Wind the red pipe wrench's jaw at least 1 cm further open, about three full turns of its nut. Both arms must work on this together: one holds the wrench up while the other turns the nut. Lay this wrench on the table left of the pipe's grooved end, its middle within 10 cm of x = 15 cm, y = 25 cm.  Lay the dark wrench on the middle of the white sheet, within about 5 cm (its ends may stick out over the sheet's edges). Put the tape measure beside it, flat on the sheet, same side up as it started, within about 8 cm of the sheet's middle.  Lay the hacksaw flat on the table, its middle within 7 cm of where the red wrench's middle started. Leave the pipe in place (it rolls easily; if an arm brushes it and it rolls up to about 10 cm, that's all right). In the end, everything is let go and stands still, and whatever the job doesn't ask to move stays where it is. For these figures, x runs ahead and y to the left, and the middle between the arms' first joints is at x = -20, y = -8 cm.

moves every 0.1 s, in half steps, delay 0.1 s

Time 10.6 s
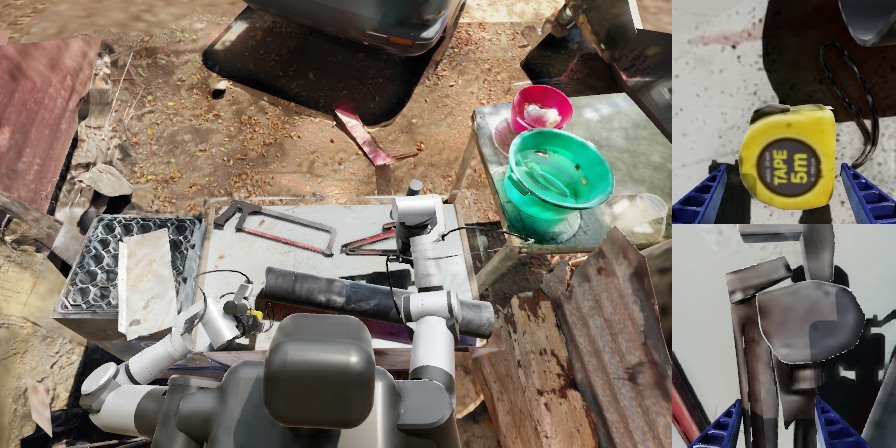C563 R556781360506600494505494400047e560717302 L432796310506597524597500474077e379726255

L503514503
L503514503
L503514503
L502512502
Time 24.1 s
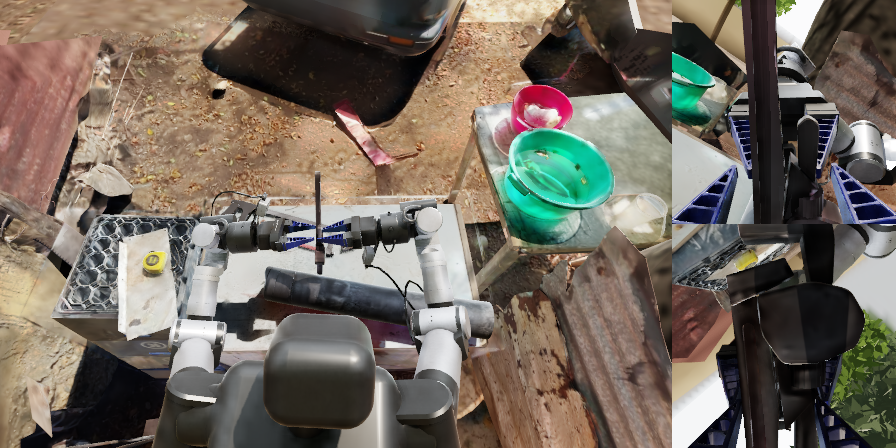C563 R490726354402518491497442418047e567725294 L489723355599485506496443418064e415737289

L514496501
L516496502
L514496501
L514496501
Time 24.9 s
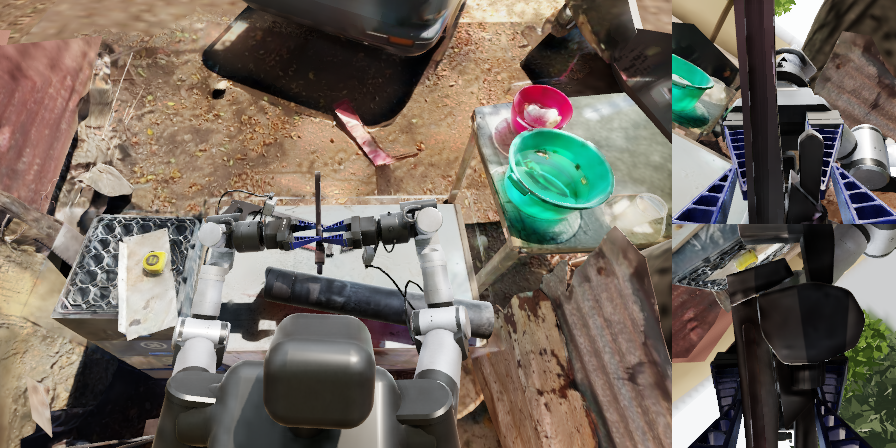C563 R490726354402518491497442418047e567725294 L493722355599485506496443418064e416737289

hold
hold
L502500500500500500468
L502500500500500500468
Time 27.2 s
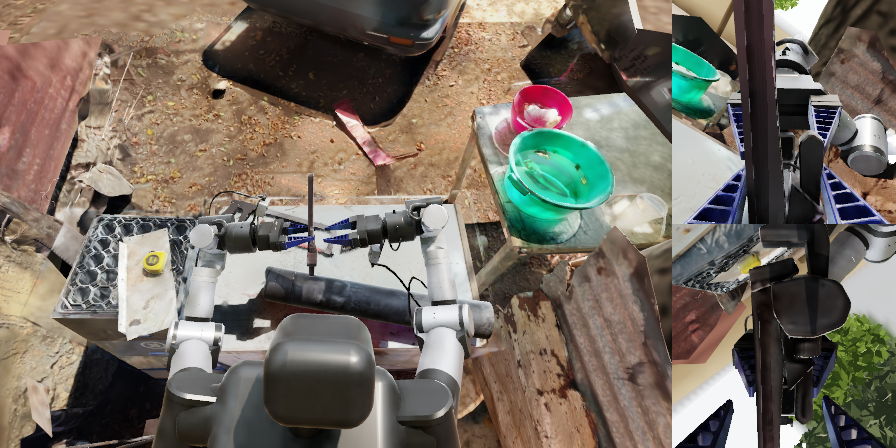C563 R497726355403521490496444417060e569722296 L484724355599490508501441420048e411737286

R525510510504496491500 L452510495496490509490
R522520511510494484500 L441512491492486517490
R524524513511494480500 L428516492491484521490
R522528511511494480500 L432514491492484519490
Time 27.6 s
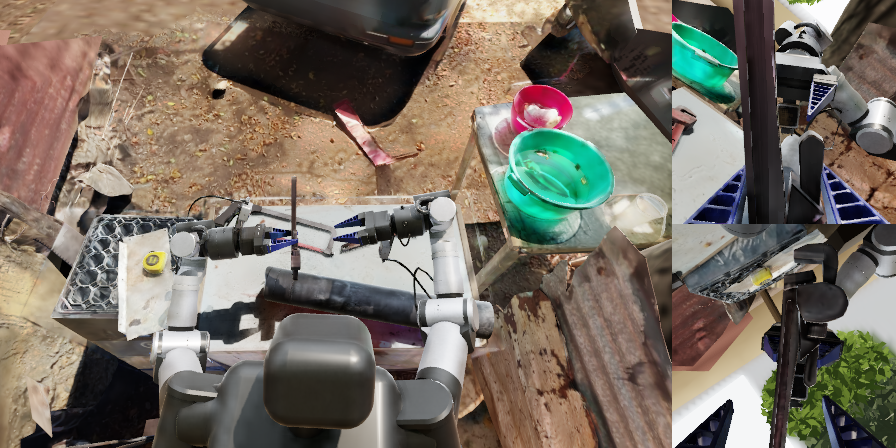C563 R502729357405531489494449414060e570716299 L473726353599501516513437424048e402737280

R522530513511492480500 L430516491489482520490
R520528513510494482500e502456519 L434514491492484519490
R520526513510494482500e502458517 L434514491492484519490
R524534512511494478500 L430516493489484520490
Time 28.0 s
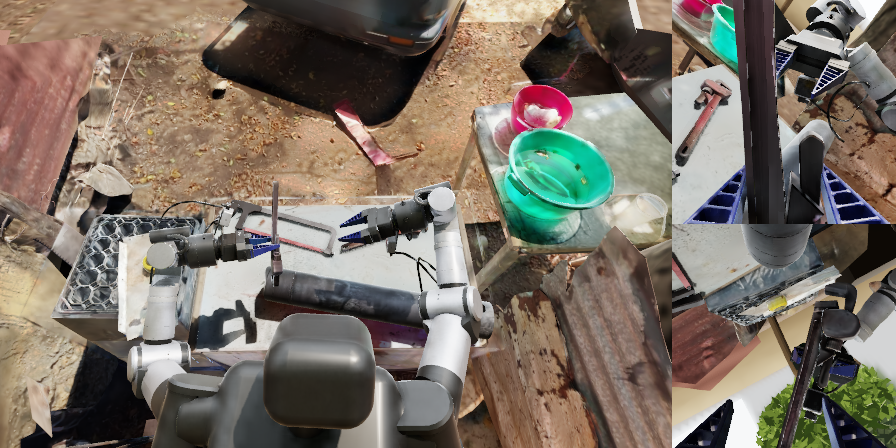C563 R506735359411543488492458410060e569708303 L460730351595515526530434431048e392734272

R520528513509494479500 L434514493491484521490
R520526513509494479500 L434514493491484521490
R520528513511494480500 L430516493489482520490e470482469
R518528510510494482500 L434514493492484519490e476484472
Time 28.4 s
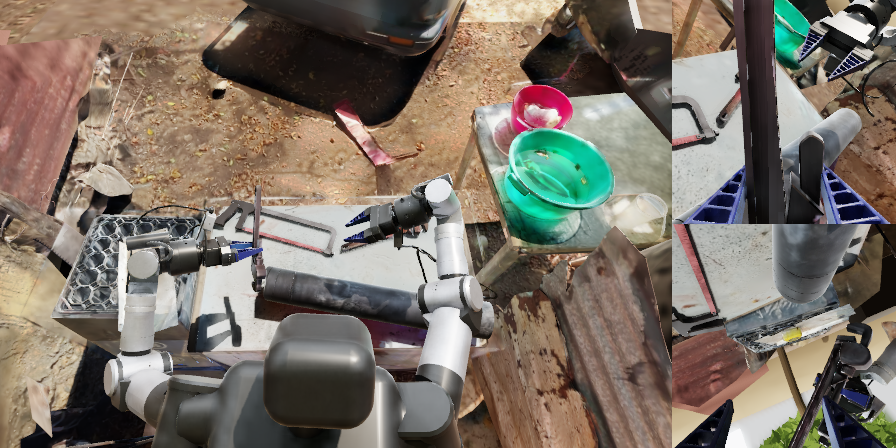C563 R510741362419557488490467406060e567702306 L446733349588531535547434441048e384729265

R518528512510494482500 L434514491492486519490
R517528514511494480500 L428516492489484522490
R518526512508494481500 L432516493491484521490
R520526513510494482500 L432514491491484521490
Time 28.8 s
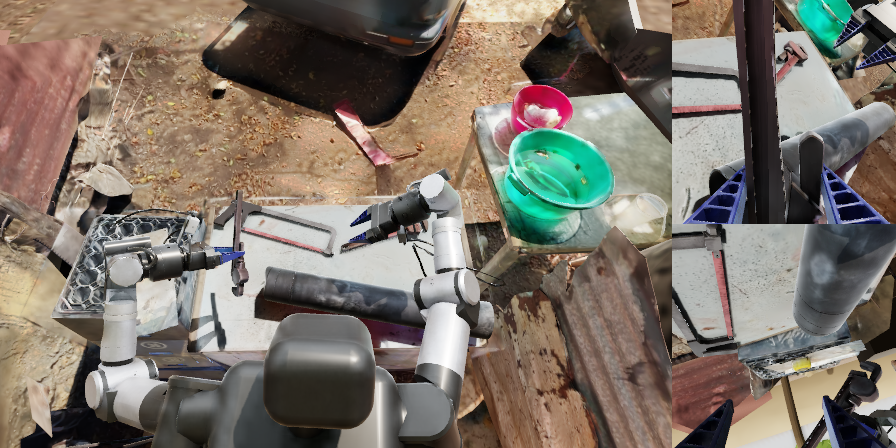C563 R514747365427568489491475404060e564698308 L433736347580545541561438450048e379724260

R520528513511494480500 L428516490489482522490
R518526510511494480500 L432514491491484521490
R518524512510492482500 L432514491492484519490
R522530513511492480500e493488505 L428516492489482520490
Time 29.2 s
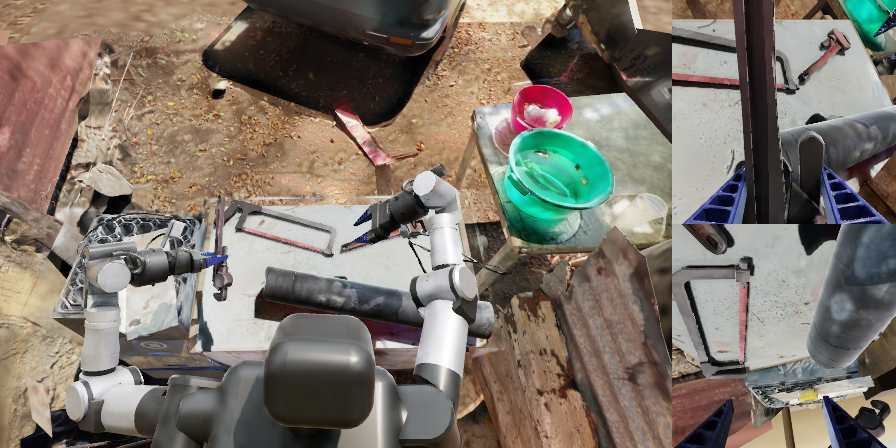C563 R517752367438578492493484401060e562696309 L420740345568558545573443463048e374719255

R520526513510496482500e502498498 L432514493489484520490
R522528511511494480500 L432514491491486521490
R524532512511492478500 L426514490491484523490
R518528510511492480500 L430514491489484520490
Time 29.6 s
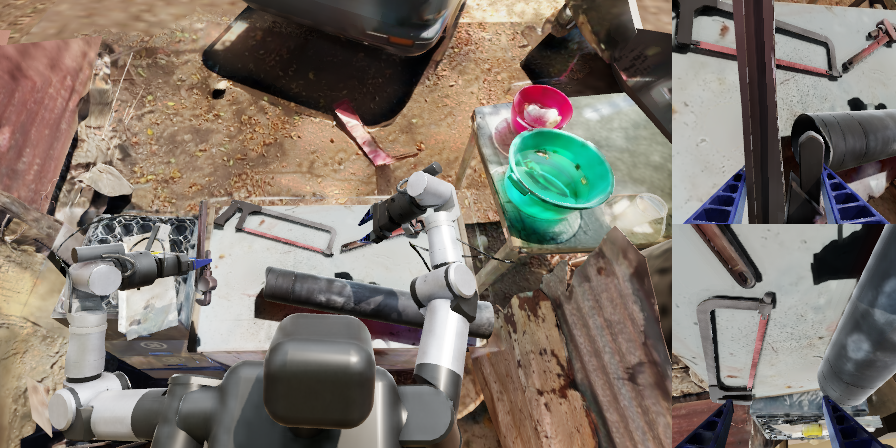C563 R522759370450586496495492400060e562696309 L406743342554571546584452475048e371713252

R516524512510492482500 L430512491489484520490
R522530513511494480500 L424514491489482522490
R522528513510494482500 L428514492491484521490
R520526511510494482500 L428514492491484521490e495484497
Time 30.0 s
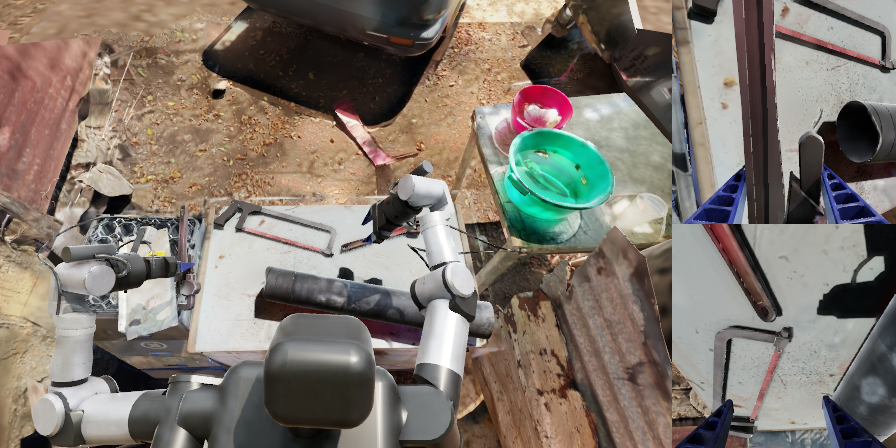C563 R525764373461592501500501400060e562697308 L393746340539580545592463488048e369708250

R524530512511494480500 L422514491489482522490
R520528511510494482500 L428512492489484520490
R520528511510494482500 L428512492491484521490
R524530512511492480500 L425516489489482520490
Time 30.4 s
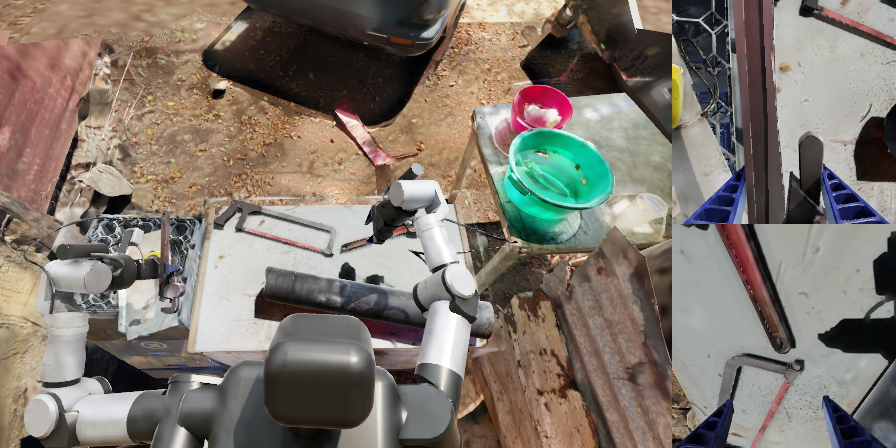C563 R529769376473596507505509400060e563699308 L380749338522588543597475500048e368704250

R521528509511494480500 L429516488489484520490
R520528511511494480500 L429514488489484520490
R522528511511492480500 L423516487489482522490
R520528511510494482500 L427514488489484522490
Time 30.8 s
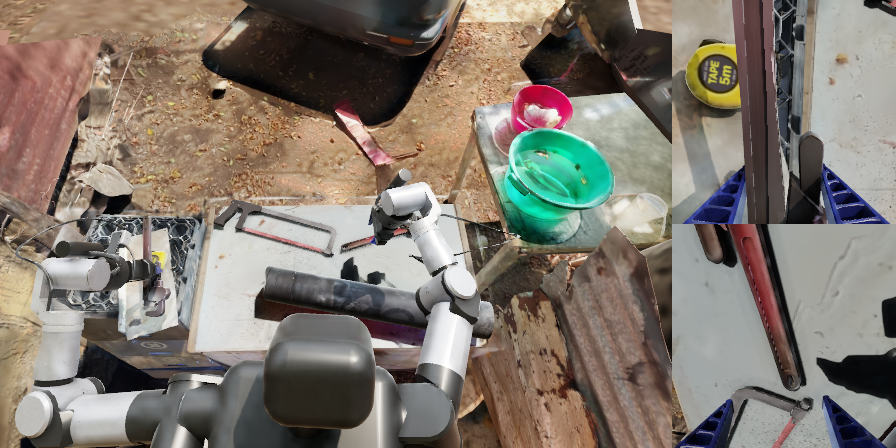C563 R534775379487598514511516402060e564701307 L366752336505593537599489513048e367700250

R518528510510494482500 L429518488487486520490
R522530511511492480500 L425522489485484519490
R521528509510494482500 L428520492487484520490
R519530508510494482500 L448536495481488512490
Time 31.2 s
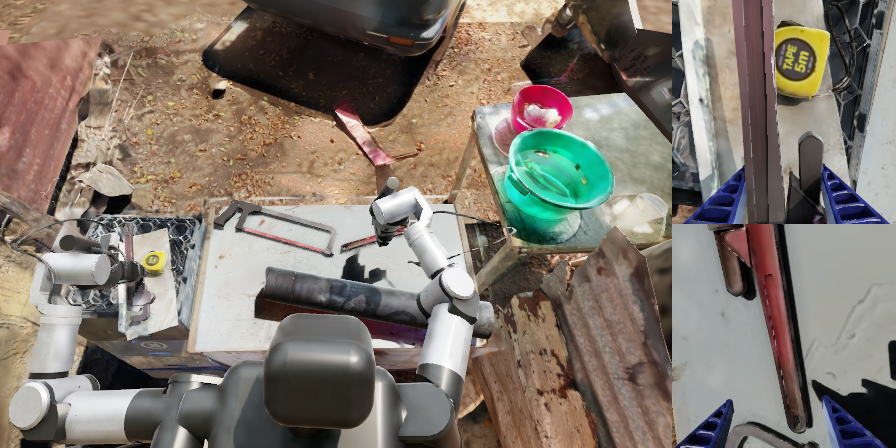C563 R537780381499598522518522404060e564703306 L353757333490596528597503523048e366696254

R520528511511492480500 L462548498478492505490
R519526508508494481500 L466548498479494503490
R507516504504496491500 L476526499487496503490
R507514504504498493500 L485522501489496502490
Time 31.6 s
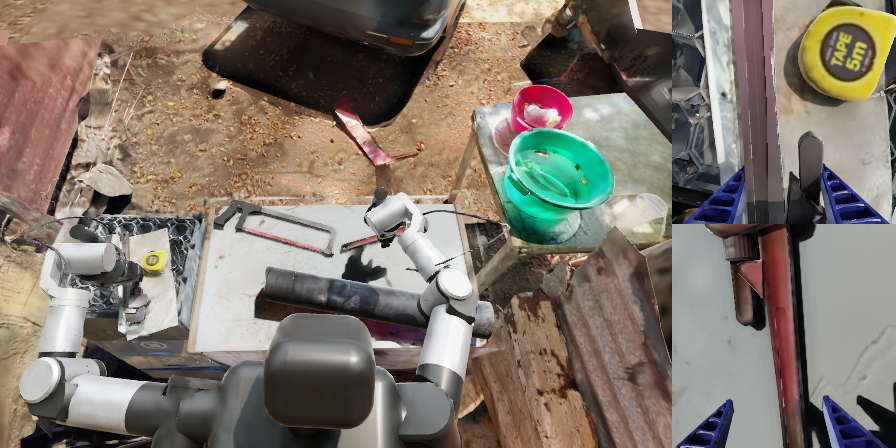C563 R540785383509596528524525406060e564705306 L349766333489598514596507527048e368697263

R511514505506498491500 L488524499487498501490
R508516502504496491500 L490526498488498499490
R506512501502496492500 L488518499490498500490
R506510501503498495500 L488514497492498500490
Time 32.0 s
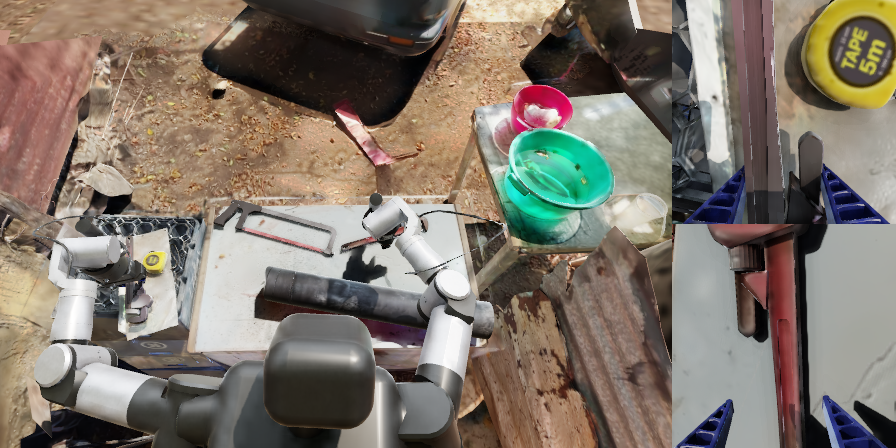C563 R542787384514594531527527408060e564706305 L348771333490599507596508527048e370699269

R506508501503498495500 L488512497494498501490
R506508501 L488510497494498501490
R508506502501500496500 L488510497493498503490
R506506501501500494500 L489508495493498503490
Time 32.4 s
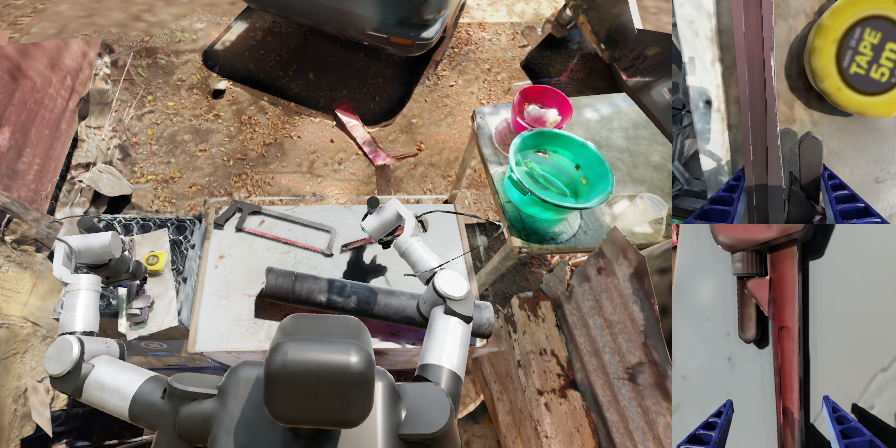C563 R543788385516593533529528408060e564707305 L348774334492600503596507527048e372701273

R504506501503498495500 L491508496
R500504500 L489504495
R502502498 L491500496
R506502499 L488498497
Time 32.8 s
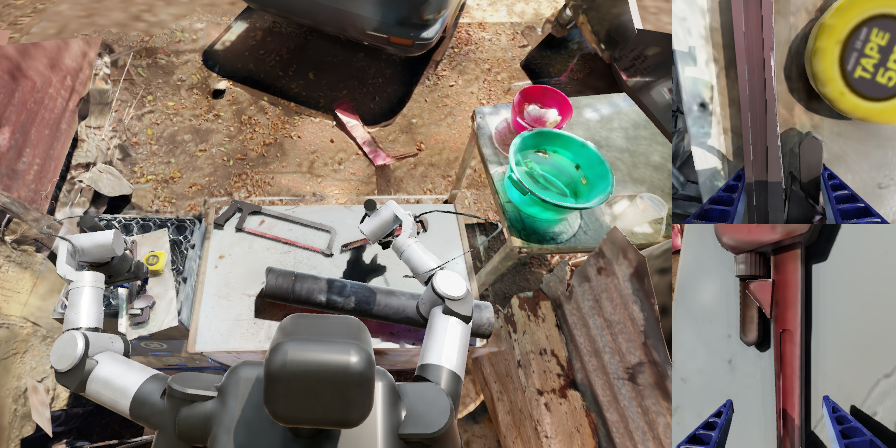C563 R543789386517592535531528409060e563707305 L348775333492600501596507528048e373701275

R504502499 L489498495e498488502
R504502499 L489498495
R504500499 L486496497
L494496501
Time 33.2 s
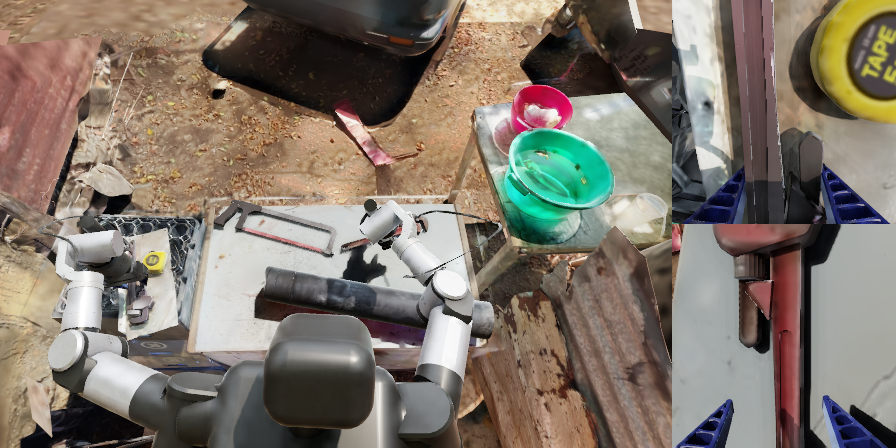C563 R543789386517592535531528409060e564707305 L347775333491600501596509528048e373701274

hold
hold
hold
hold
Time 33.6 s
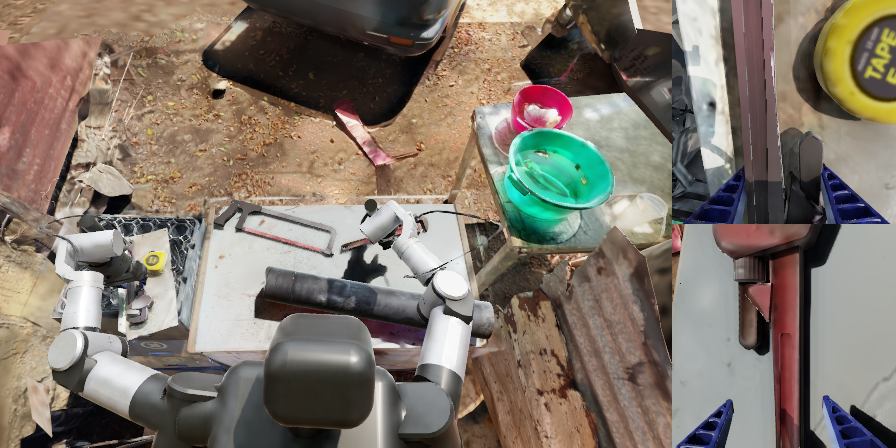C563 R544789385518592535531528409060e564707305 L347775333491600500596509528048e373700275

hold
hold
R500500500500500500479 L500500500500500500514
R500500500500500500479 L500500500500500500512
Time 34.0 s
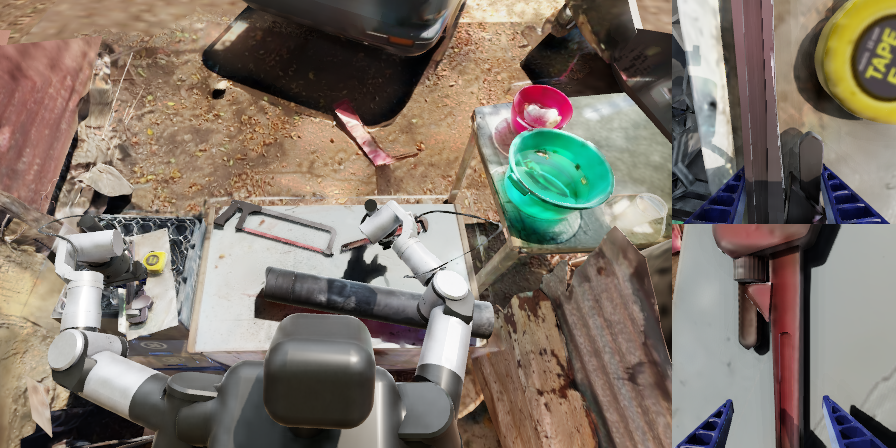C563 R544789385518592535531528409052e564707305 L347774333491600501596509528049e373700275

R500500500500500500487 L500502500498500500509
L502506498
L503504497
L501502496
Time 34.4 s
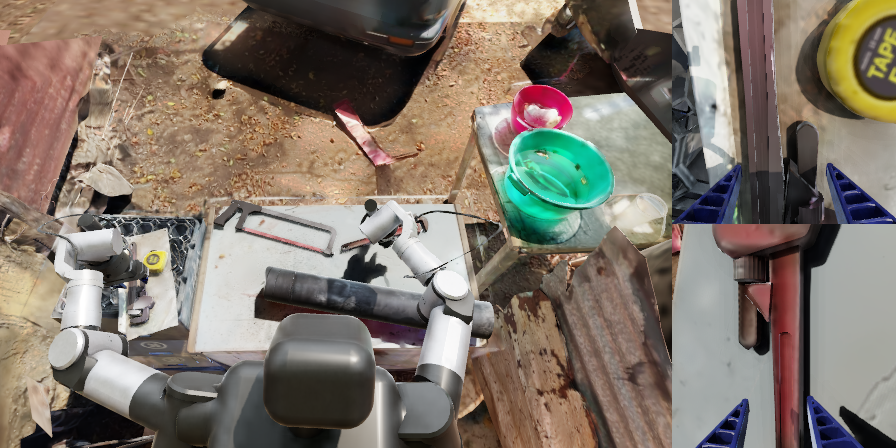C563 R544789385518592535531528409040e564707305 L347774333491600500596509528058e373699275

hold
R500508502 L504472499
R501514504 L508442500500502498500
R501518504 L509426506
R501518504 L529458527508508500500
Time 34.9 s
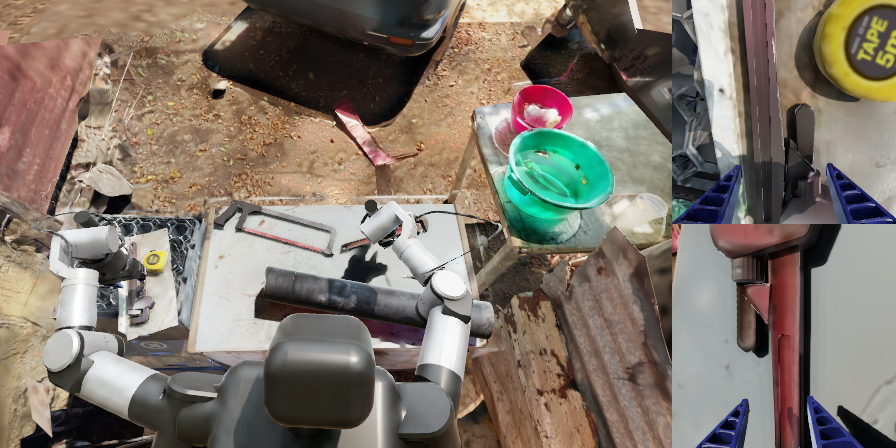C563 R544791386518592535530528409040e562708305 L348766332491600500596509527058e372697275

R501518504500502500500 L549488546511516498500
R502516502 L557502550511518496500
R502516502 L554502551511518498500e504498511
R501518504 L554504553513518499500e506498512
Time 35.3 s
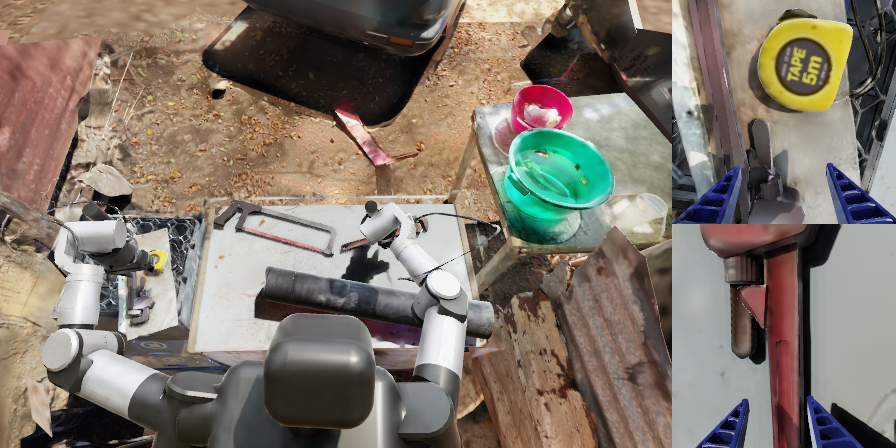C563 R544794387518592534529528409040e560709305 L358764342493599508598505517058e373697276

R499518504 L553504549511518498500
R501516504 L555504549511518498500
R501516504 L556504553513520499500
R501516504 L556504551513520497500
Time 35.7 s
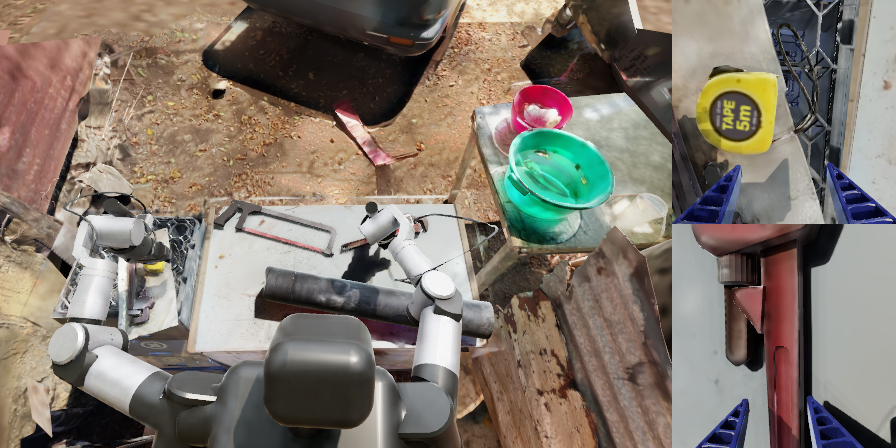C563 R545798388518592534530528409040e557710306 L368765352496598517600504504058e375699279

R498510502 L554508551511518498500
L552510553512518501500
L552510553513518499500
L547514554512518501500
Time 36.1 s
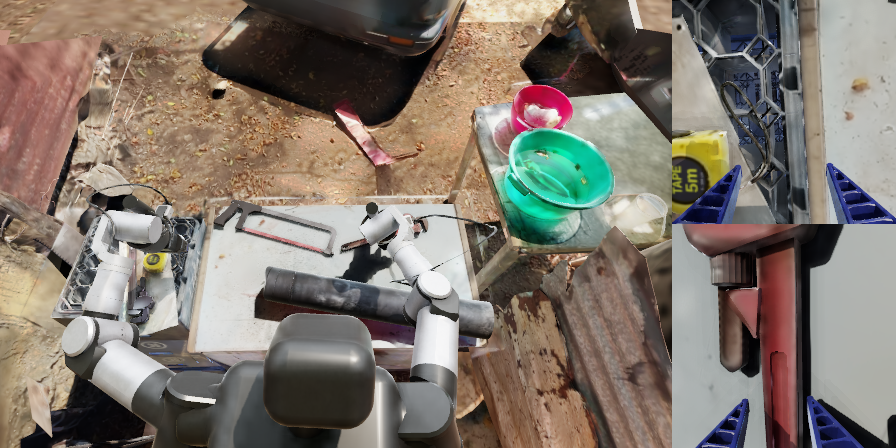C563 R545799388518592534530528409040e556711306 L379767362499597525600503492058e378702283

L545518557514518503500
L543522555514516503500
L537528555514516503500
L531534556515516505500
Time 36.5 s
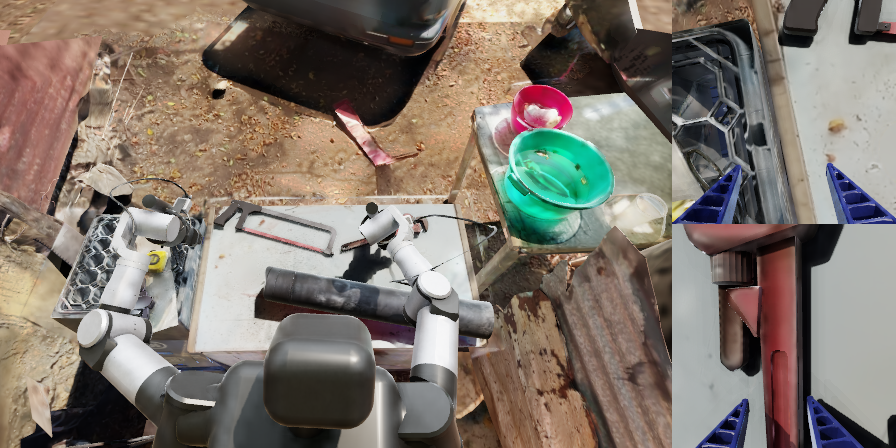C563 R544799388518592534530528409040e556711306 L388772373501594535598507480058e382706287

L527536553515514507500
L523540552516512510500
L519544553516512510500
L514544546514510509500
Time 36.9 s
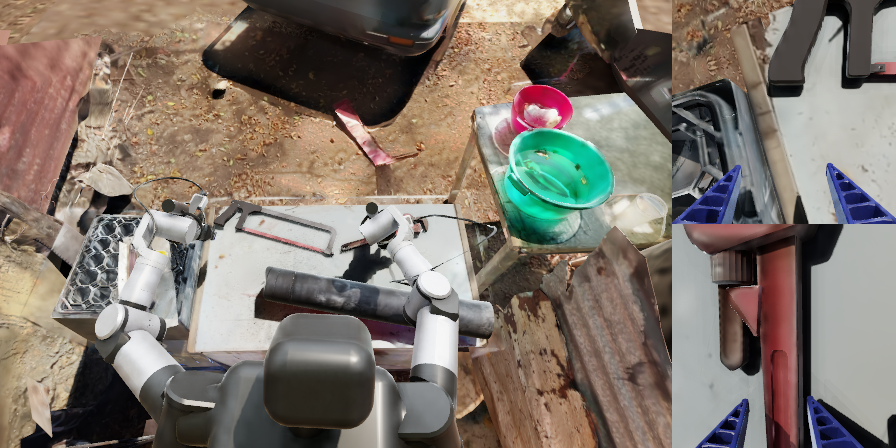C563 R544799388518592534530528409040e556711306 L392780384499589546595516472058e387711290

L508528528509506506500
L505520524507506504500
L504520528507504506500
L507524524507504506500
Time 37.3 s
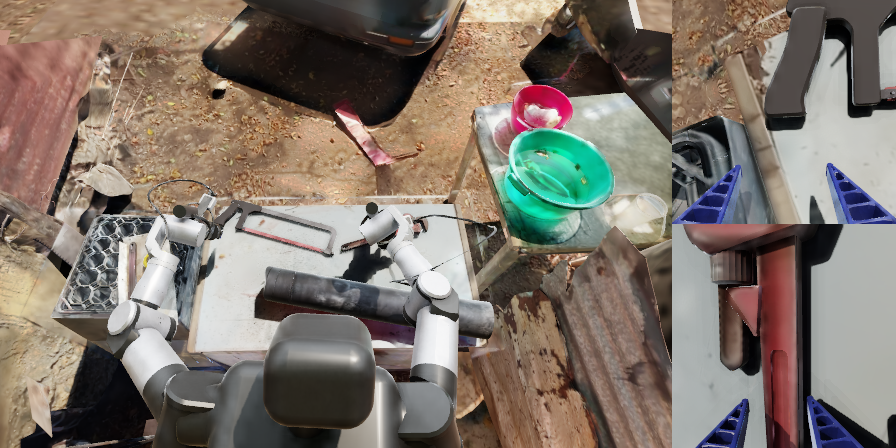C563 R544799388518592534530528409040e556711306 L394786390497586551593522469058e391715291

L506518520507504504500
L501514515505504503500
L502512511
L502510509502502502500
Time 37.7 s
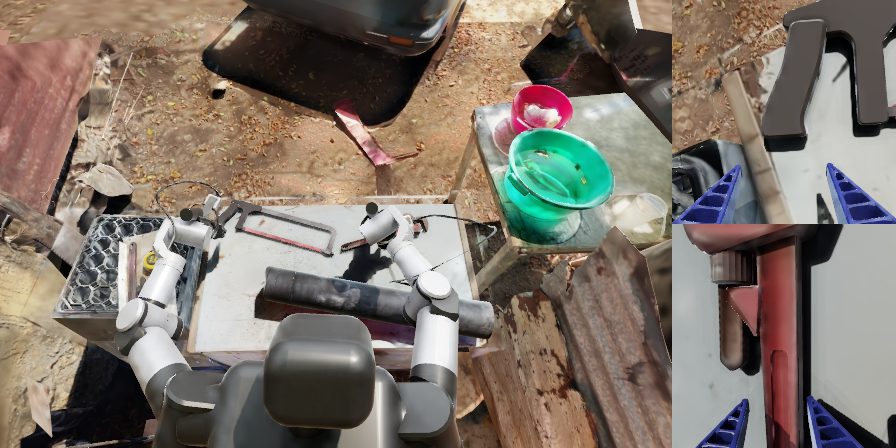C563 R544799388518592534530528409040e556711306 L395789393497584554591524467058e394717293

L501506513503502503500
L502508511
L502508511503502503500
L502506509
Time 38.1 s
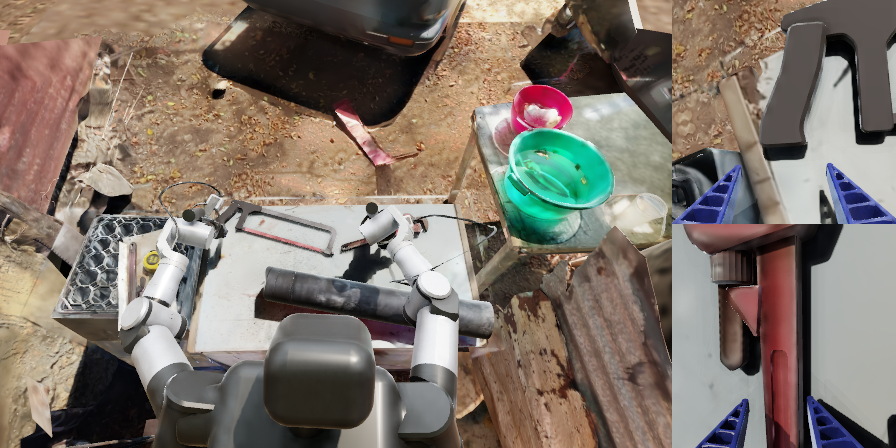C563 R544799388518592534530528409040e556711306 L395790396496583556591527467058e395717294

L501504504
hold
hold
hold
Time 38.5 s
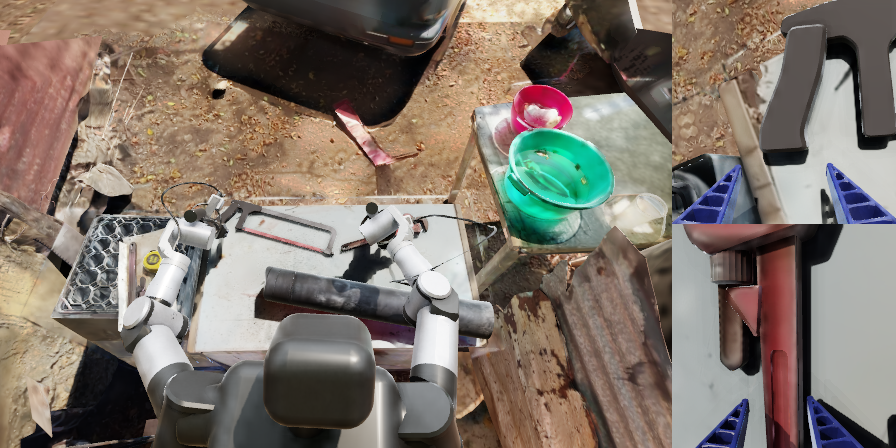C563 R544799388518592534530528409040e556711306 L395791396496582557590527467058e396718294

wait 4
R502504498498500500500 L500516508506502493494
R503506497 L498530516508504490494
R500504498 L493536511507502489500
R500502498 L493520505504500493500
L496510509
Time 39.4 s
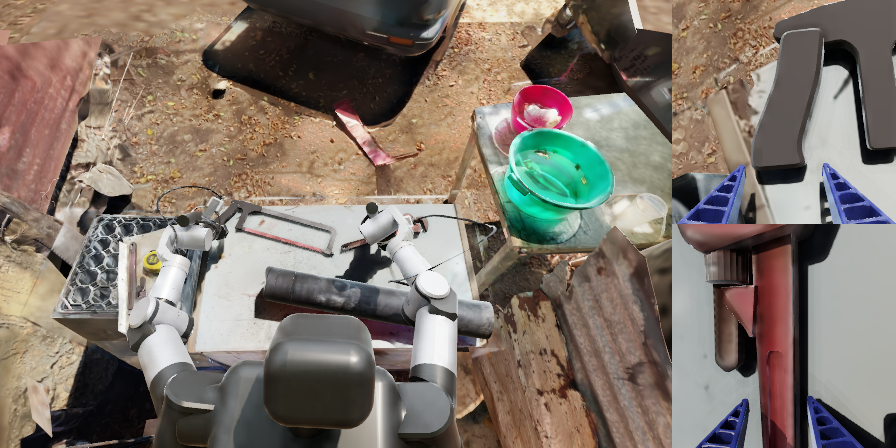C563 R544800387518592534530527409040e555711306 L395796398503580561591523465053e399720295

L499510512
R506500501 L501512513
R506500501 L498510510502498498500
R504500501 L498508508
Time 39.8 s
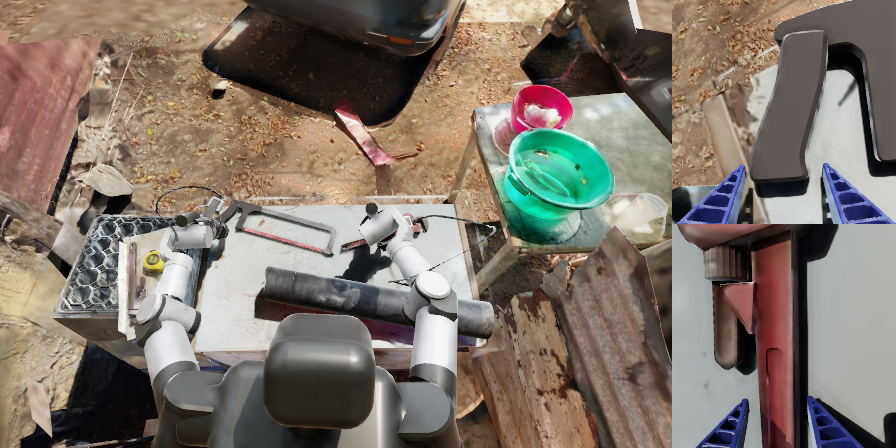C563 R545800387518592533530527408040e555711306 L395798401503579561591523465053e403719298

L499510506
L500508508
L498508508
L499504504
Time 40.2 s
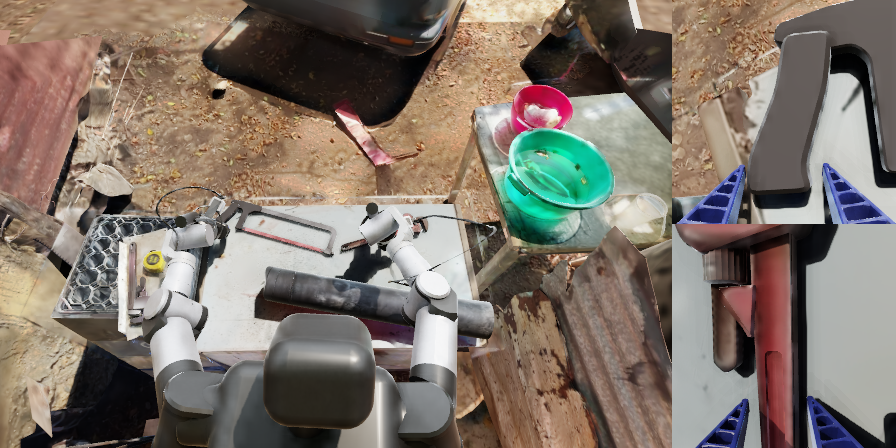C563 R545800387518592533530527409040e555711306 L395800402503579562591524465053e407719300

L498502500
hold
hold
hold
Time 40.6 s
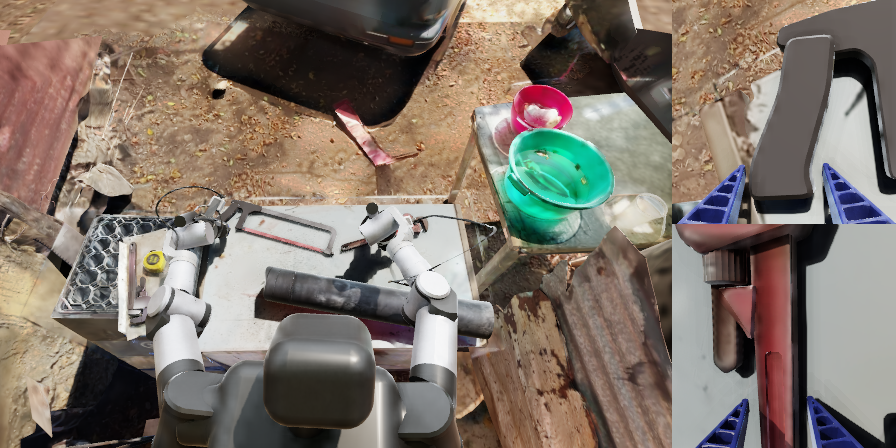C563 R545800387518592533530527408040e555711306 L395800403503578562591523466053e408718301

hold
R498500500498500500469 L500500498500500498472
R498500500498500500469 L500500498500500498472
R496500499500502502481 L500500500500500498481
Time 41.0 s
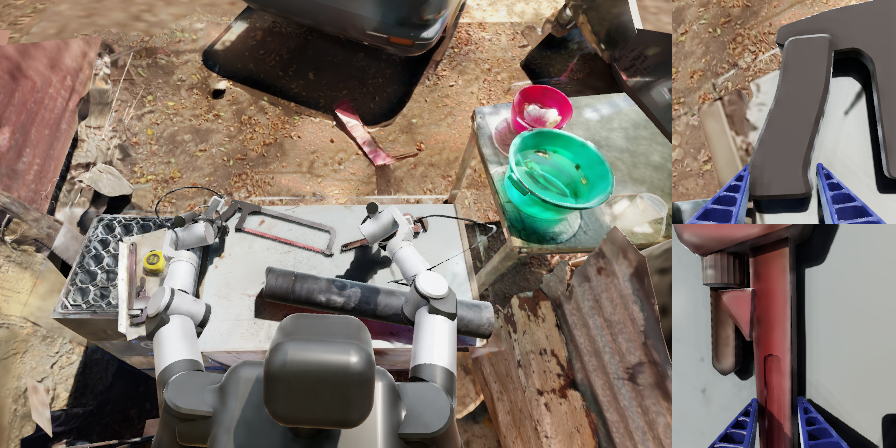C563 R545800387519593533530527408026e555711306 L395800402504578562591523466045e408718301

R498500500500500502483 L500500500500500500481
R498500500500500502483 L500500500500500500481
R498500500500500500483
R492500470500512500490
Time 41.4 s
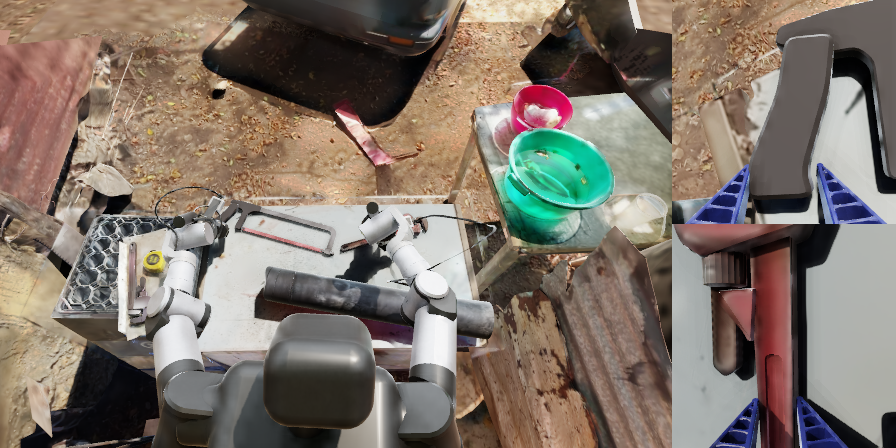C563 R545800387518593533530527408026e556711305 L395800402504578562591523465045e408718301

R488498442500522500490
R489500450498512500490
R488500454500512500490
R491500451500516500490
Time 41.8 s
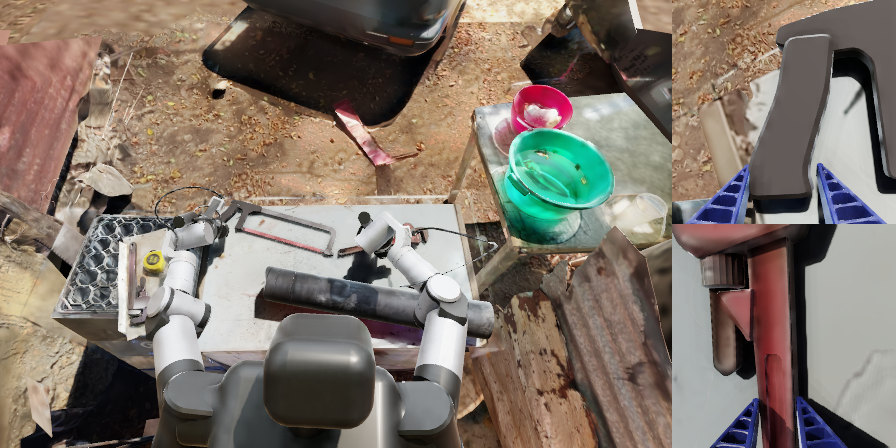C563 R542799378522593530516527405026e563712303 L395800402504578562591523465045e408718301

R491502449498514498490
R494502472500508498490
R497500477500506498490
R499500475500508500490
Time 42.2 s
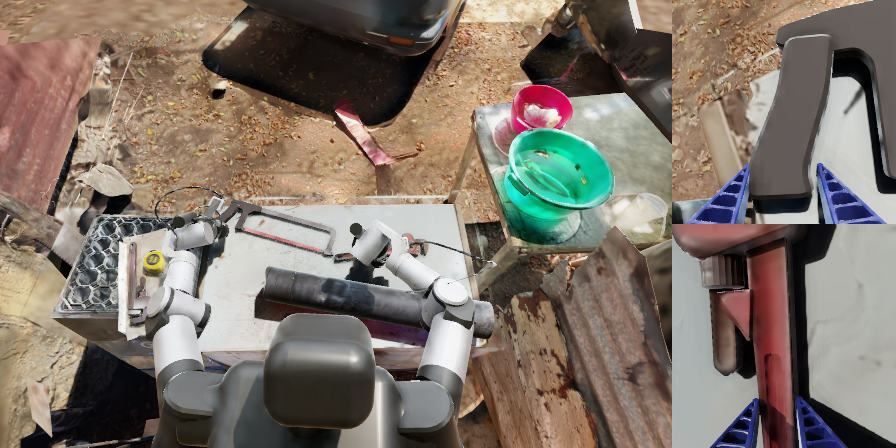C563 R541800370525593528508527404026e566714301 L395800402504578562591523465045e408718301

R497500475498506500490
R499502479500506498490
R500502482500506498490e504514491
R502502484
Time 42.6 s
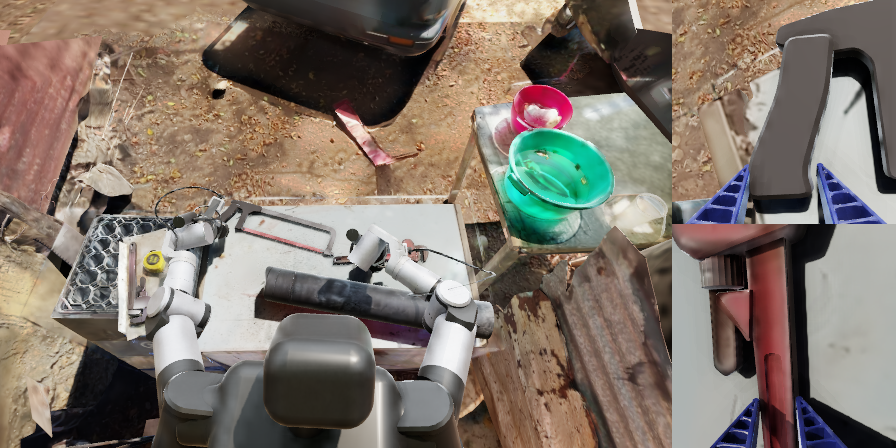C563 R540799366526593527504527404026e568715300 L395800402504578562591523465045e408718301

R499502485498504500490
R497502485498506500490
R499502485
R498502489500502500490
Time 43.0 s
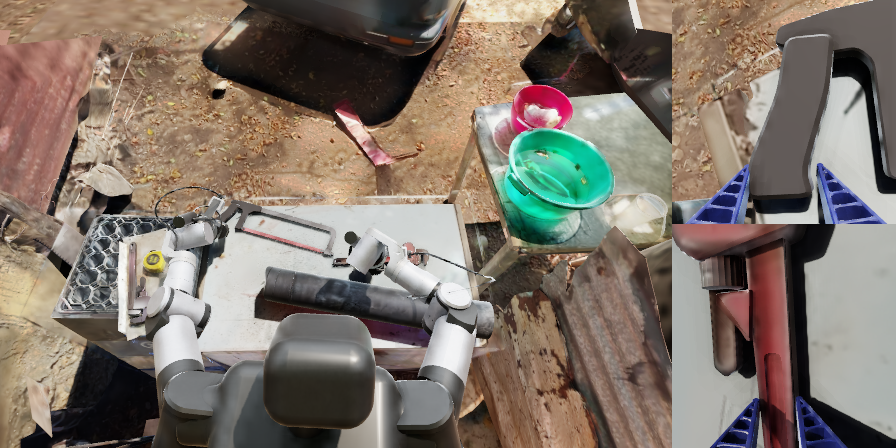C563 R540799364527593526501527404026e568716300 L395800402504578562591523465045e408718301

R499502494
R501502496
R503502497
R503502497
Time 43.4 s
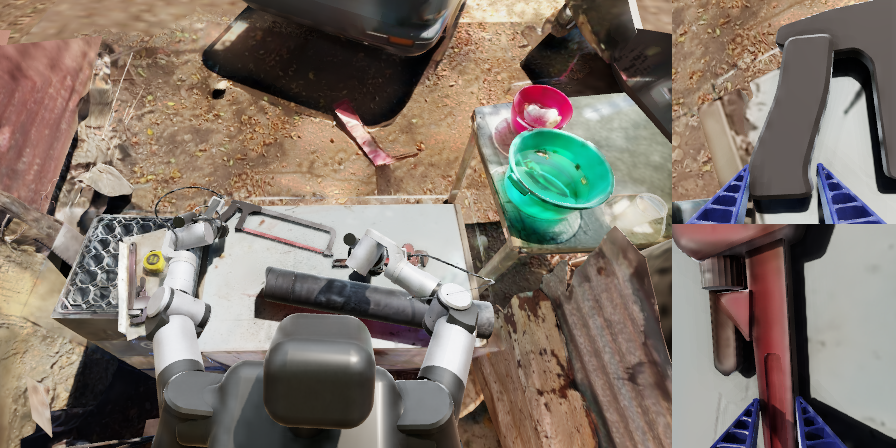C563 R539799363527593526501527404025e568716299 L395800402504578562591523465045e408718301

hold
R502502498500502500540
R502502498500502500540
R500500500500500500536
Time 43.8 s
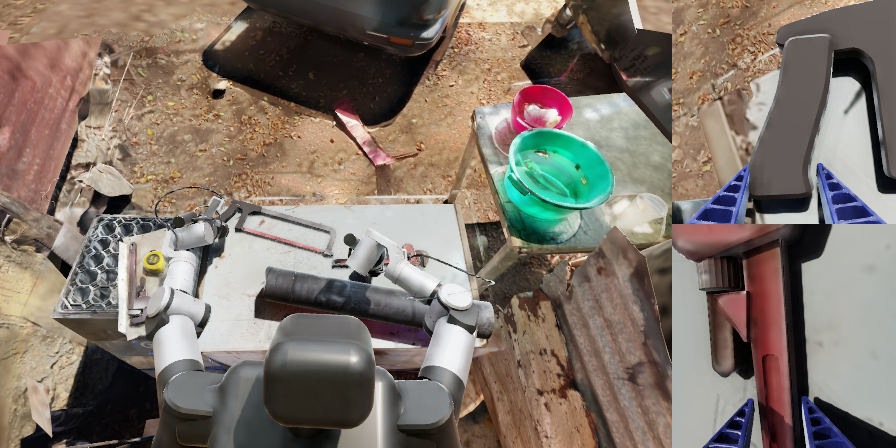C563 R540800363527593526500527404053e569716299 L395800402504578562591523465045e408718301

R500498502500500500516
hold
hold
hold
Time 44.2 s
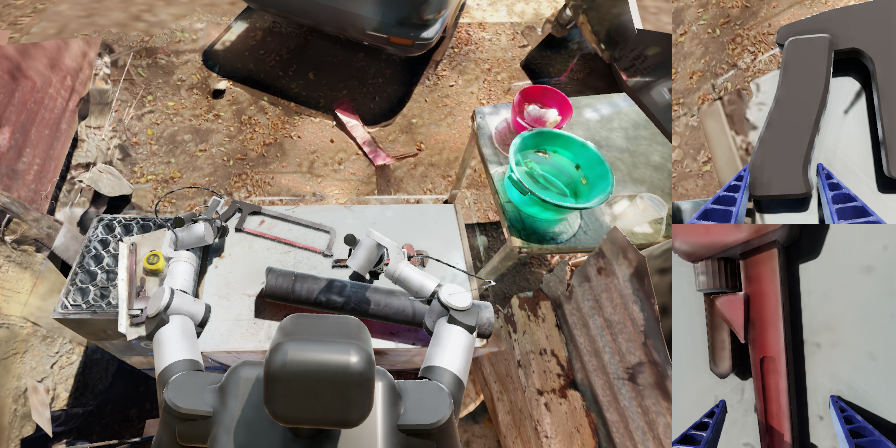C563 R540800363527593526500527404068e568715300 L395800402504578562591523465045e408718301

hold
R510492519488496508500
R521484535479494514500
R542486534480500514500
R543498512483502511500
R543504501486502507500
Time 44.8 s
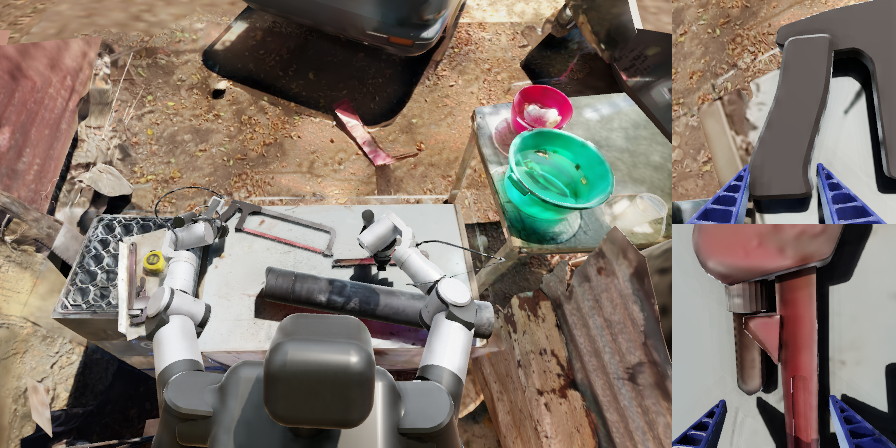C563 R546798367518598512502512401068e566712302 L395800402504578562591523465045e408718301

R523502505495500505500
R516504503497500503500
R516508500
R520508500498502502500
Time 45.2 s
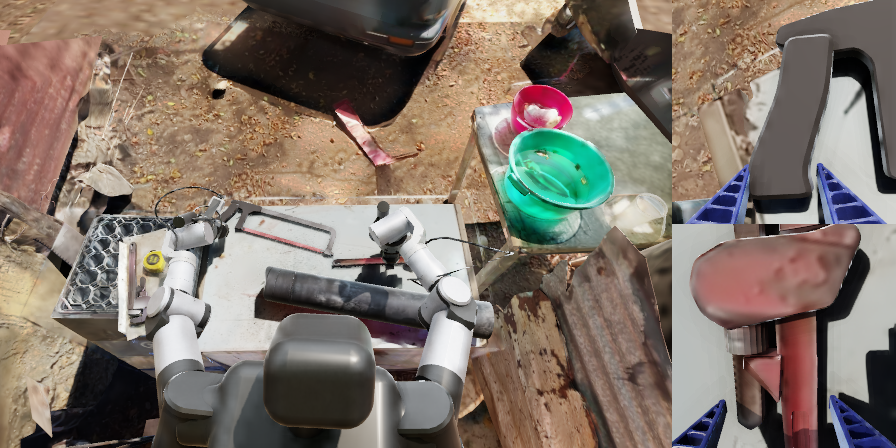C563 R550799367515598509502508400068e566711303 L395800402504578562591523465045e408718301

R515508499
R515506499498500502500
R513506499
R514506501
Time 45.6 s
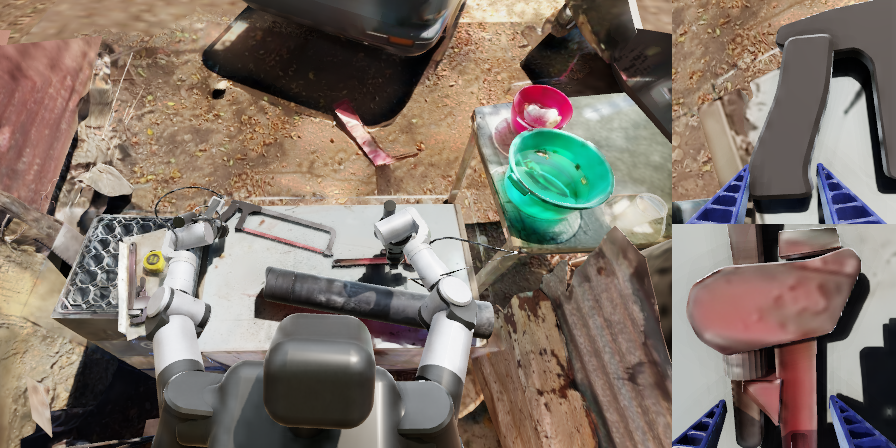C563 R553800367514599507502507400068e566711303 L395800402504578562591523465045e408718301

R510506500498500502500
R506504499
hold
hold
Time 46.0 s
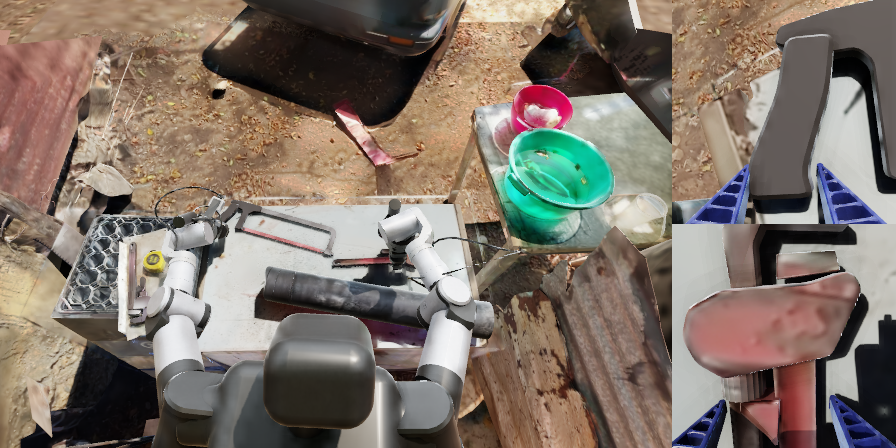C563 R555801367514599506502506400068e565711303 L395800402504578562591523465045e408718301

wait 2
R497504503
R499506506
R499504504
hold
